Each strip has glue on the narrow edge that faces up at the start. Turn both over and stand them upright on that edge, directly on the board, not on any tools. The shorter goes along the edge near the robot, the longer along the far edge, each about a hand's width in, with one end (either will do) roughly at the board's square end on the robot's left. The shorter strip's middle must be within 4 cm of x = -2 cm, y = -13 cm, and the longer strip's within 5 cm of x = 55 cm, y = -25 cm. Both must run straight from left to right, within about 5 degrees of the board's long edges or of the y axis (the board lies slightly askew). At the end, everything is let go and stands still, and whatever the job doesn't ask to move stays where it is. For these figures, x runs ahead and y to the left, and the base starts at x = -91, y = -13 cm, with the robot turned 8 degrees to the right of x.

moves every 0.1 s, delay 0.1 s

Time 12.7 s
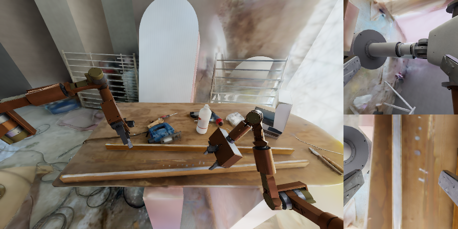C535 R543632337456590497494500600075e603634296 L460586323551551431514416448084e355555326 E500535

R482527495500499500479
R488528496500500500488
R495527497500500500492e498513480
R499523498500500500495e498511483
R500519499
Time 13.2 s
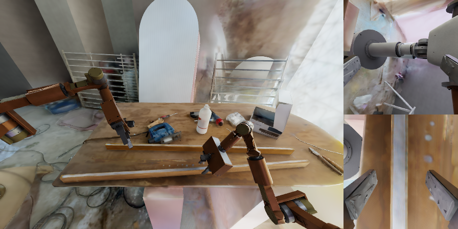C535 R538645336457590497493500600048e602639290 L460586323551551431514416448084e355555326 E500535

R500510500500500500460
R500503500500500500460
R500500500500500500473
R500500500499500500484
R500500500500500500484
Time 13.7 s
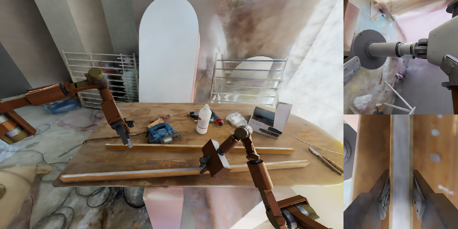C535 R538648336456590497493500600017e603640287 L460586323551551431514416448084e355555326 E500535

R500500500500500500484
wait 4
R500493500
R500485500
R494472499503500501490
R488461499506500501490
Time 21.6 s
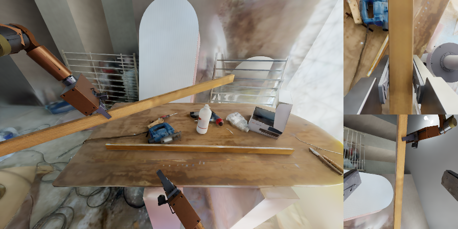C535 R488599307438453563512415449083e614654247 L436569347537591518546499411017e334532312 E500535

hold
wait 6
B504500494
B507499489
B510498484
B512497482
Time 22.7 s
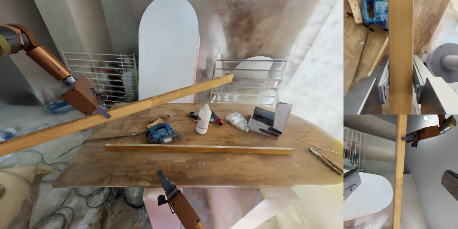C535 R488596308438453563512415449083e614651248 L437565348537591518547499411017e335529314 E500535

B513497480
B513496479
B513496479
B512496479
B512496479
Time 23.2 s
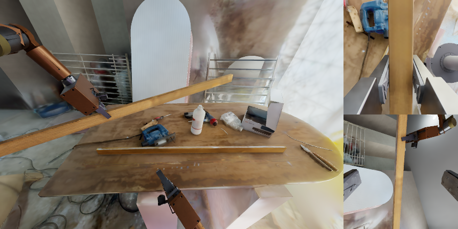C535 R489601305440453565511415449083e612656243 L438571346537591518545499411017e335535314 E500535

B512496479
B513496480
B513496480
B513496480
B513496479
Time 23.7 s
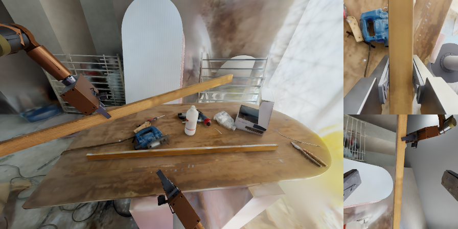C535 R491599309439453564512415449083e616654248 L440569350537591518546499411017e337533317 E500535

B513496479
B513496479
B513496479
B513496479
B513496479
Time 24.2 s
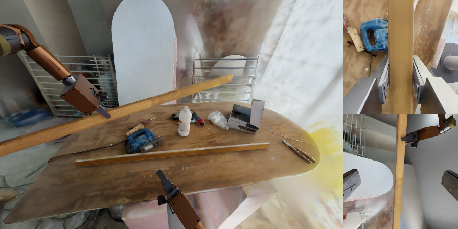C535 R491598307439453564512415449083e616654246 L440568348537591518546499411017e338532314 E500535

B513496479
B513496479
B513496480
B512496480
B512496480
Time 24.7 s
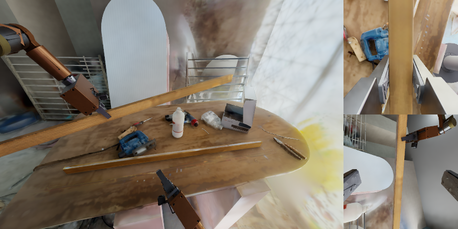C534 R489598308439453564512415449083e614653247 L438567348537591518546499411017e336531315 E500535

B513496479
B513496479
B513497479
B513497479
B513497479
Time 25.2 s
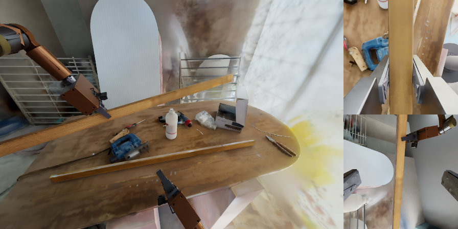C535 R490598308440453564511415449083e614654246 L439568349537591518545499411017e336532317 E500535

B513496479
B513496480
B513496480
B513496480
B513496479
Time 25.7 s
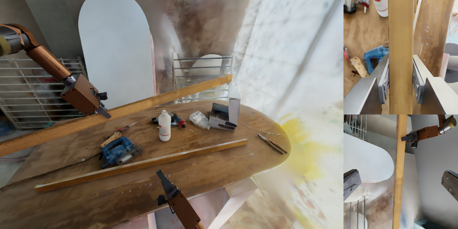C535 R486598308439453563512415449083e612653248 L435567348537591518546499411017e333531314 E500535

B513496479
B513496479
B513496479
B513497479
B513497479
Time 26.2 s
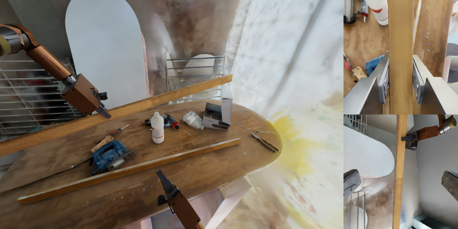C535 R489599307440453564512415449083e613654244 L438569347537591518545499411017e336532315 E500535

B513497479
B513496479
B513496480
B513496480
B513496480
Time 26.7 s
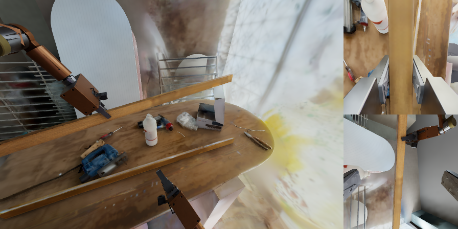C535 R489597304439453564512415449083e614652243 L438567344537591518546499411017e336531311 E500535

B513497479
B513497479
B513497479
B513496479
B513496480
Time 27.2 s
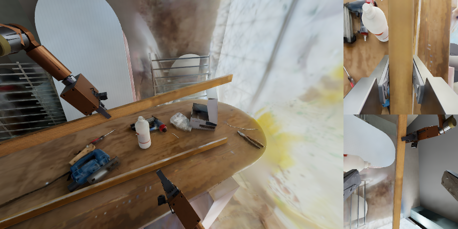C535 R491598305439453564512415449083e616653245 L439568346537591518546499411017e337532312 E500535

B513496480
B513497479
B513497479
B513497479
B513496479
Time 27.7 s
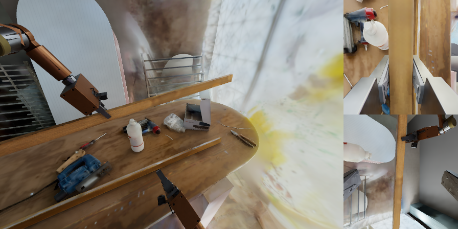C534 R488598305439453564512415449083e612653243 L437568345537591518546499411017e334532312 E500535

B513496480
B513496480
B510498485
B507499491
B504499495
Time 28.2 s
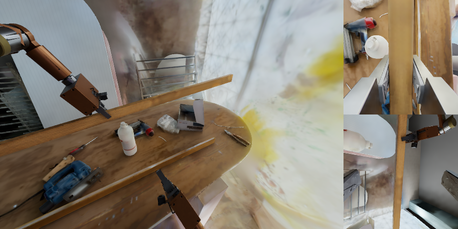C535 R489598306439453563512415449083e614653246 L438568346537591518546499411017e335532311 E500535

hold
hold
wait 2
L494500505
L487500509
L474500516500499500490
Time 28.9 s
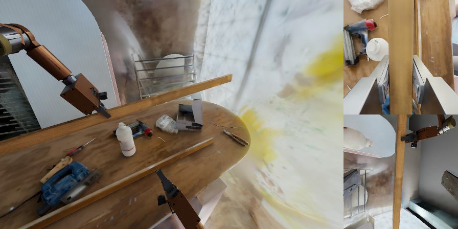C534 R490597308438453563513415449083e615652249 L437566349537591519547499412017e335531312 E500535

L464500522
L454500528500497501490
L448500532499497501490
L446501534499497501490
L446501533
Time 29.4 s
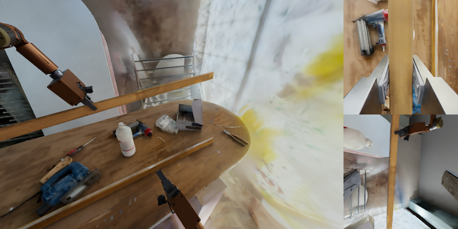C534 R490597308438453563513415449083e615652249 L411566365535592520550499413017e326535305 E500535

L446501533499498500490
L446500533499497501490
L446500533499497501490
L447500534499497500490
L447500534500497500490
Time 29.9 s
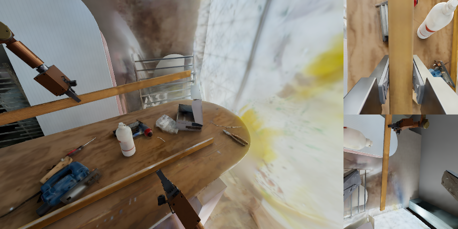C534 R490597308438453563513415449083e615652249 L381566383533592520553499415017e324536303 E500535

L447501533500497501490
L449507532
L452513531499498501490
L460527527
L469539521499499501490
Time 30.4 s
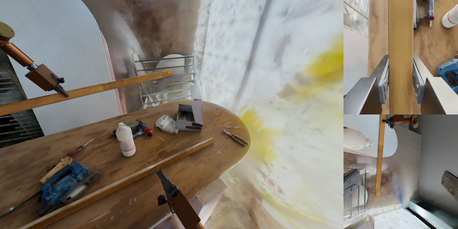C534 R490597308438453563513415449083e615652249 L355570399531593521556500417017e327536306 E500535

L479547514
L487551508499499501490
L494553504
L497553501498500501490
L498553501
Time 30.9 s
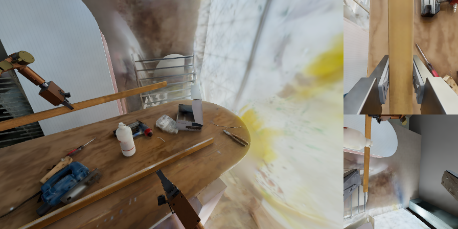C534 R490597308438453563513415449083e615652249 L347599405529594520558500418017e328545308 E500535

L498553501499500501490
L499553501
L499553501499500501490
L499552500
L499550500499500501490
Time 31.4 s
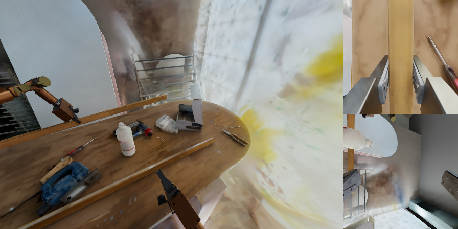C534 R490597308438453563513415449083e615652249 L346627406527594519557500418017e328555308 E500535

L500541500
L501531500
L501522499
L501516499
L500513500
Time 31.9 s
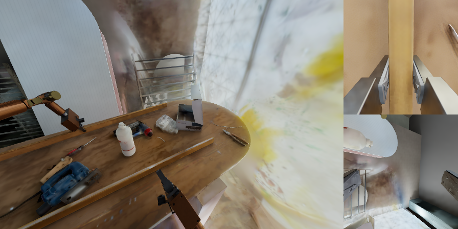C534 R490597308438453563513415449083e615652249 L346642406526595519557500418017e331562309 E500535

L501512500
L501507499
L501502499
hold
hold
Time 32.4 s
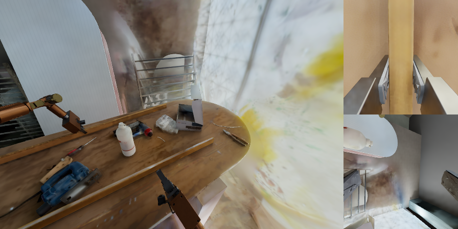C534 R490597308438453563513415449083e615652249 L346645406527595519558500418017e331563310 E500535

hold
L500500500499500500530
L500500500499500501530
L500500500500500500517
hold
hold
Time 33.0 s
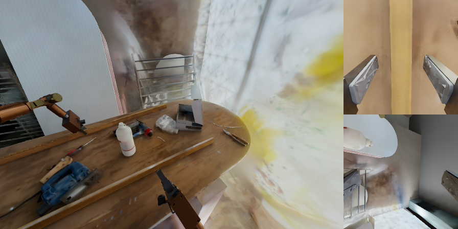C534 R490597308438453563513415449083e615652249 L346644407527594519557500418046e331563310 E500535

hold
L500492500500500501522
L500484500500500500522
L501469500500500500516
L500457500500500500511
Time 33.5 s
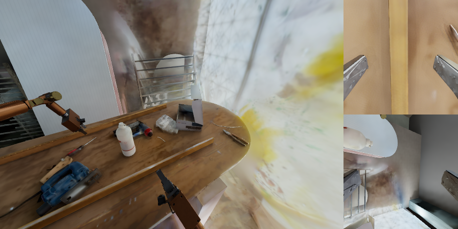C534 R490597308438453563513415449083e615652249 L347640406526595518557500418072e331561310 E500535

L501445498500500500507
L504438495500500500505
L505435493
L506435492
L509436491
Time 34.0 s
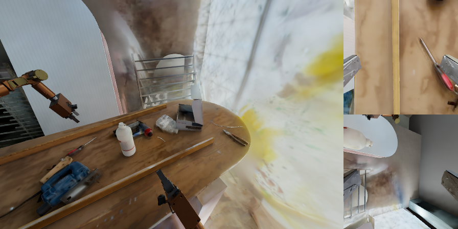C534 R490597308438453563513415449083e615652249 L349606403526595518557499418083e327548307 E500535

L512437490
L523442487501502500500
L534448483501503500500
L544462480500504500500
L552472479500505500500
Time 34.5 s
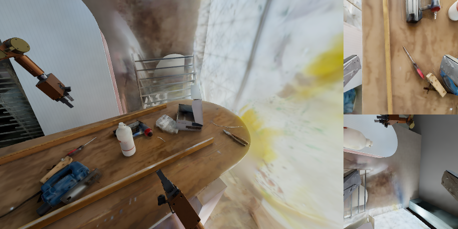C534 R490597308438453563513415449083e615652249 L364577395527595518555500416083e327538306 E500535

L557484478500505500500
L560494479500505500500
L561499479500506500500
L561500479500506500500
L561500478500506500500
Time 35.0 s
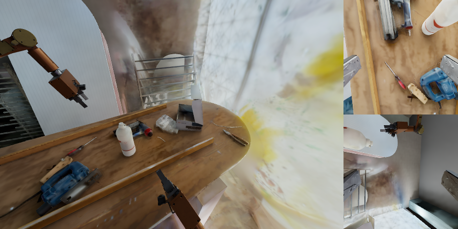C534 R490597308438453563513415449083e615652249 L395574384528595515547500412083e331535310 E500535

L560500478500506500500
L560500479500506500500
L562500478500506500500
L562500478500506500500
L562500479500506500500
